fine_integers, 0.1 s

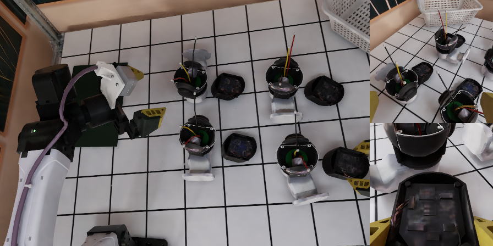R 216 -218 57, 23 87 -42, 97 -24 4, 60. L 302 207 261, 52 -74 -43, -81 -58 0, 91. Camera -10 -20 877, 36 22 -91, 8 -98 -20
21599,-21754,5750,-17341,-13856,-11361,6028,30162,20711,26091,20501,-10584,12988,9144

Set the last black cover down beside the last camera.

21259,-21302,3250,-17542,-13379,-11117,4231,30135,20686,26062,20474,-10600,12979,9230
